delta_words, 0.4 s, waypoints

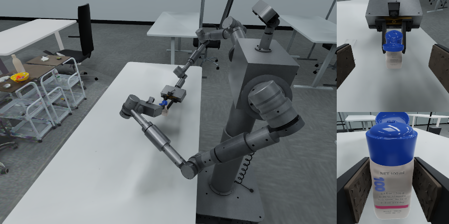R -19 722 982, -45 21 -87, -89 1 47, 37. L -66 653 898, 41 42 81, 89 1 -46, 78. Camera 833, 0 62 79, 100 0 0

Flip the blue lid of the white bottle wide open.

R left 1 down 11 tipaway 0 close 37 L right 3 down 2 away 2 tipaway 0 open 1
